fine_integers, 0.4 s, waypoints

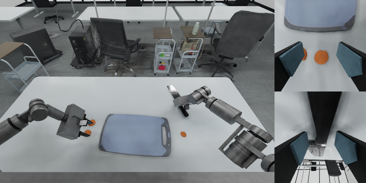R 625 -292 23, 44 11 -89, -25 97 0, 50. L 417 274 62, 9 -46 -88, -99 1 -10, 63. Base. Camera 71 0 729, 69 0 -73, 0 -100 0
62469,-29214,2265,-3440,26498,779,4999,41674,27418,6183,19539,-20285,5864,6278,0,0,0

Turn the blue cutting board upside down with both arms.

62262,-28778,2948,-3467,26515,828,4992,41311,26370,6625,16737,-23141,5518,6350,-12,-13,0
